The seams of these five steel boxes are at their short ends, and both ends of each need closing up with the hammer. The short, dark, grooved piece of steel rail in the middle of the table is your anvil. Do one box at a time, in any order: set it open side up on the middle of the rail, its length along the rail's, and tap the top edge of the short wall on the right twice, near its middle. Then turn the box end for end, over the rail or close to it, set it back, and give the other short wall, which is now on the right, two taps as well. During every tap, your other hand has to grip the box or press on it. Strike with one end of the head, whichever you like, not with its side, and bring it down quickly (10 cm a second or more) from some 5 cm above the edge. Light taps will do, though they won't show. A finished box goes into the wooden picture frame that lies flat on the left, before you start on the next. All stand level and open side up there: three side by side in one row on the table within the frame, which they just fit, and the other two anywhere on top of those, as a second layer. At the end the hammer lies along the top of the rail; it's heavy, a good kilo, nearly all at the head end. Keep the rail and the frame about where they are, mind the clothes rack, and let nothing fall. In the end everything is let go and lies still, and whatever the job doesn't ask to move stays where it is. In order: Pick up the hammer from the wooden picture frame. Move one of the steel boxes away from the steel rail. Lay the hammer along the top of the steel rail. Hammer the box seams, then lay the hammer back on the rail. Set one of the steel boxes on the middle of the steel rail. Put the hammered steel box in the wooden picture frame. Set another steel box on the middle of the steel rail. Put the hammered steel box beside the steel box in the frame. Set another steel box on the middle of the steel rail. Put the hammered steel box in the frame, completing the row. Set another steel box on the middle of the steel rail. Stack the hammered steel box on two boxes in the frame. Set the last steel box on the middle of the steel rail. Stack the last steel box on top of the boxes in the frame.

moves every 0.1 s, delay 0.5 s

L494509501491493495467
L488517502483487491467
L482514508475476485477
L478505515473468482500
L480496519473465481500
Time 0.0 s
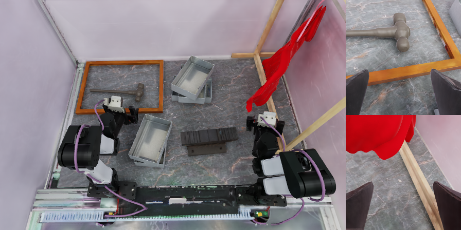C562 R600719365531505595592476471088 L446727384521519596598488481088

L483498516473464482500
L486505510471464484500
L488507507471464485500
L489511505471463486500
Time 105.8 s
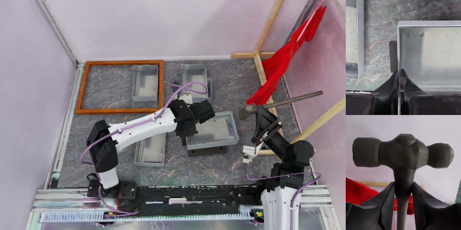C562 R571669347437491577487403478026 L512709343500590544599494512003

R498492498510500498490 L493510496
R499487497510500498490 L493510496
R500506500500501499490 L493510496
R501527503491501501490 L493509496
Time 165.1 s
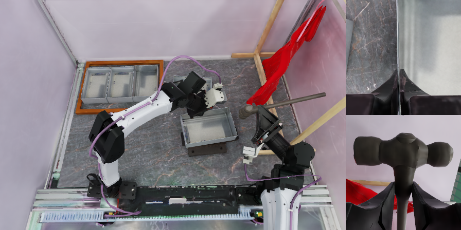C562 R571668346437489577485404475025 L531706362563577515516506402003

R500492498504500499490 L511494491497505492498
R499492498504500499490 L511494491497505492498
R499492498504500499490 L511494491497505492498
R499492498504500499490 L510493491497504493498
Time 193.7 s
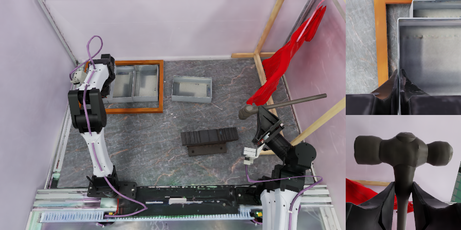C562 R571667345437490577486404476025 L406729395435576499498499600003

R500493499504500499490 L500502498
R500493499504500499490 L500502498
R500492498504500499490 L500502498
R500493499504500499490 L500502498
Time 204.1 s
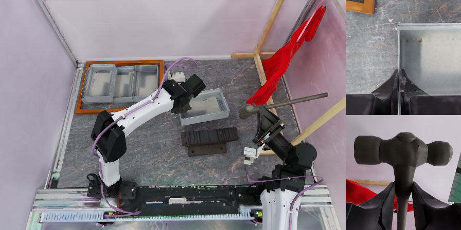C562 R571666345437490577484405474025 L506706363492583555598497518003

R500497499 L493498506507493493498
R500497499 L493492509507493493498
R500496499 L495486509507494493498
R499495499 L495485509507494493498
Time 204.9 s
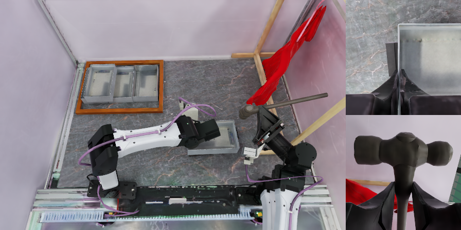C562 R572666345437490577484405475025 L513713340497580561600499505003

R500495499 L496485507506495494498
R500495499 L499486506504496494498
R500495499 L502491505503497495498
R499495499 L502498504501498498498
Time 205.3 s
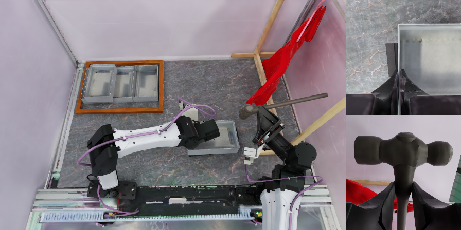C562 R572666345437490577484405475025 L513713340497579561600499506003

R500495499 L503501503
R499495499 L502502502
R500495499 L502502501
R499495499 L503502500
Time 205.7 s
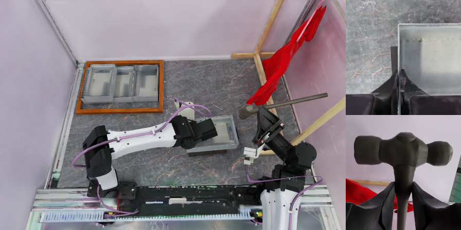C562 R572666345437490577484405475025 L511708342498576565599494510003

R500495499 L503502500
R500495499 L503502500
R500495499 L503502500
R500495499 L503502500
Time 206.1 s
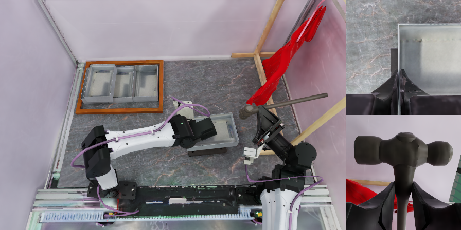C562 R572666345437490577484405475025 L511708342498576565599493511003

R499495499 L502501500
R500495499
R500495499
R500495499
R499495499
R499495499
R500495499
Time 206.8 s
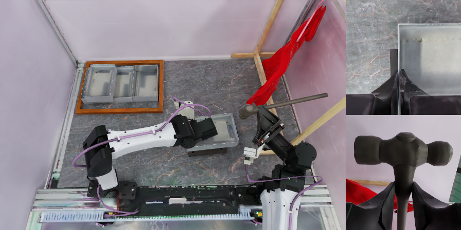C562 R572666345437490577484405475025 L511709342498576565599494511003

R499501501503499499490 L501504501499500503498
R497506502504498499490 L501509502498500506498
R494513503505496499490 L500514503497500507498
R493519504505496499490 L496519501497500508498
R493516502505496499490 L492518500497500507498
R494509500506497499490 L492515498498500505498
R496497498508499498490 L492512498498500504498
R497490497510499498490 L493512498498500504498
R499509500500500500490 L492512497498501504498
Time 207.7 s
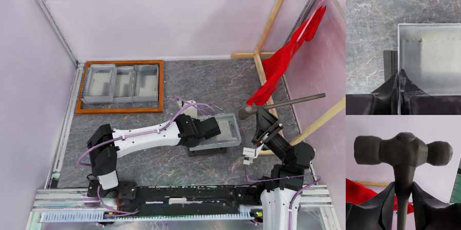C562 R571671346435490575485404475025 L514711344496576565599496511003

R501532504490500502490 L492513497498501505498
R502556505479500505490 L491512497498500505498
R502573506471500506490 L491512497498500505498
R500581501467500507490 L491512497498501505498
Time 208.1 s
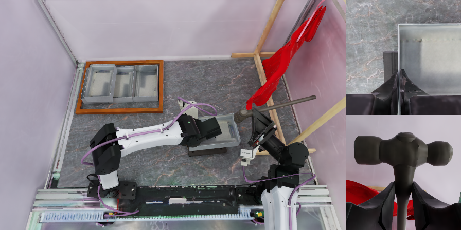C562 R569676347433491573487404476025 L514712344495576565599496511003

R498582496466500507490 L491511497498501505498
R497520496492499501490 L492510497498500504498
R497471498513498496490 L493508498498500503498
R496441493526498494490 L493507498498500503498
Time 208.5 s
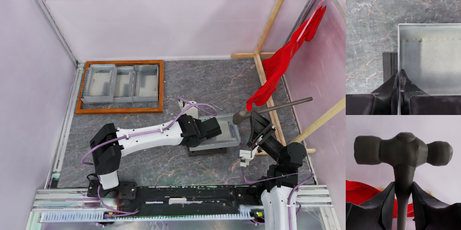C562 R570686348433498574489401487025 L514713344495576565599496511003

R494412488538497491490 L493508498498500503498
R493414487537497491490 L493508498498500503498
R492425486532496492490 L493508498498500503498
R493464490515496495490 L493508498498500503498
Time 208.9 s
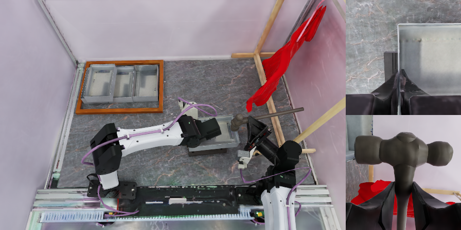C562 R570694349435505576492400500025 L514713344495576564599498511003

R495505496498496499490 L493508498498500503498
R495538499483497503490 L493507498498500503498
R496560501475497505490 L494507498498500503498
R496574497469497506490 L494508498498500503498
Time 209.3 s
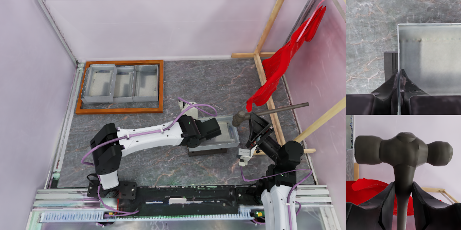C562 R571681349435493576488403481025 L514713344495576564599498511003

R496583494467498507490 L493508498498500503498
R496522495492498501490 L494507498498500503498
R495469496515497496490 L494508498498500503498
R498446494519498494490 L499493497498505502498
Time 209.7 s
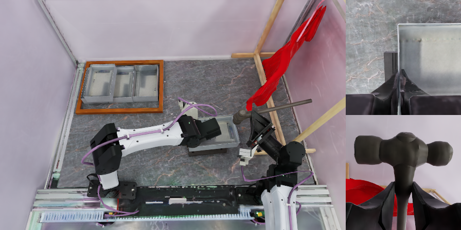C562 R570688349435501576490401493025 L514713344495576564599498511003

R500424491524499493490 L505479496497511502498
R500414487526500492490 L511466506498529500498
R500411484527500492490 L517454515499546498498
R496429483522499493490 L515457525501556496498
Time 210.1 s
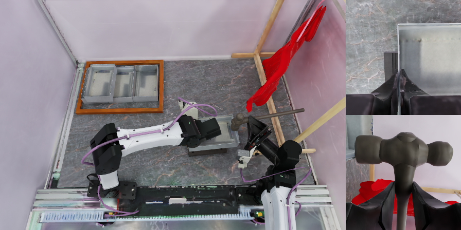C562 R571694349436505577492400500025 L514713344495576564599498511003

R494447484518498494490 L513461529504560494498
R493465487512497495490 L515473526505562495498
R494474489510497496490 L521483522505564496498
R494477490509497496490 L528489516504565496498
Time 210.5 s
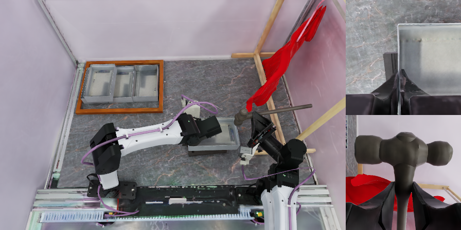C562 R573680349439498579489401489025 L515711346502578562600502495003

R494476490509497496490 L531491511503566495498
R495476491509497496490 L538493509504564493498
R495476491509497496490 L545493509505562491498
R495478491509498496490 L545491505505556488498
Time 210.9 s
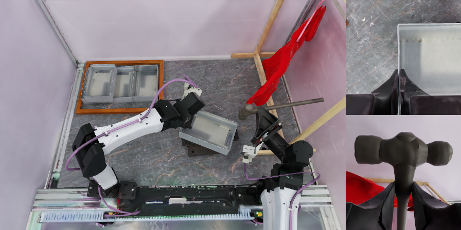C562 R573672348439493579487402482025 L512704357529579554587501451003

R495482493508498497490 L543490499505550487498
R497488495506499498490 L537494498503539488498
R498493498504499498490 L532499499501529490498
R500494500504500499490 L526503497498520492498
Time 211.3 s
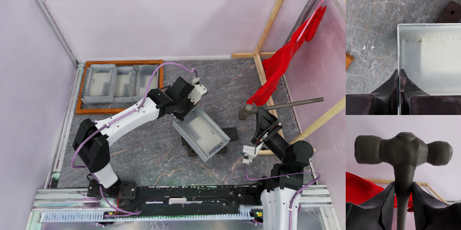C562 R573671347438493578487403481025 L515708364549581533553502415003

R501494501503501499490 L521506495496514493498
R501494501503501499490 L516506492495511495498
R502494501504501499490 L514507491495509496498
R502494500504501499490 L513506491496508497498
